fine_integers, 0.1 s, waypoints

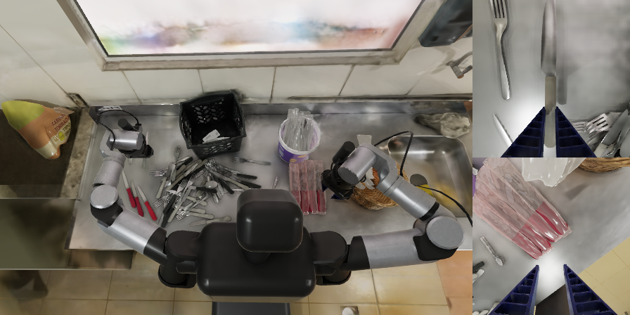R 240 -300 182, 0 1 -100, -71 -70 0, 35. L 451 487 62, 22 6 -97, 3 -100 -6, 14. Camera -46 38 1219, 39 2 -92, 0 -100 -2
24018,-30004,18202,-28958,12052,26,3476,45079,48737,6228,-30635,-426,-3405,1430

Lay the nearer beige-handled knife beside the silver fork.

24030,-29965,18236,-28963,12030,30,3534,48162,51911,2875,-30616,-601,-3522,0
